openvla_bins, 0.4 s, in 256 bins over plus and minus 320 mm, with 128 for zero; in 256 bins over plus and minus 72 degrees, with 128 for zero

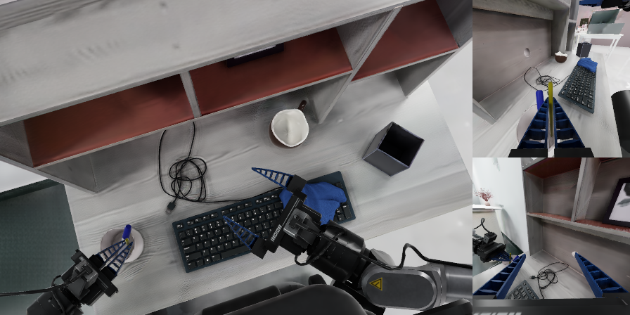R 14 71 769, -85 -48 20, 51 -85 10, 100. L -246 196 923, 65 -64 40, 74 66 -14, 7. Camera 1065, 0 -22 -98

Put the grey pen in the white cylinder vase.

128 128 128 128 128 128 255 128 128 129 128 129 128 91
